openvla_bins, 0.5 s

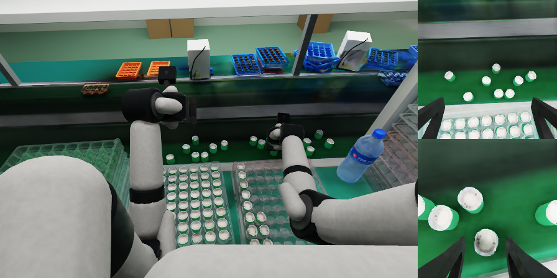R 275 24 842, 13 15 98, 98 12 -15, 41. L -100 -79 608, 2 -8 100, 100 -1 -2, 89. Base. Camera 673, -2 -70 -71

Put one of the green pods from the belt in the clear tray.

129 128 132 130 129 128 119 128 128 128 128 128 128 253 128 128 128
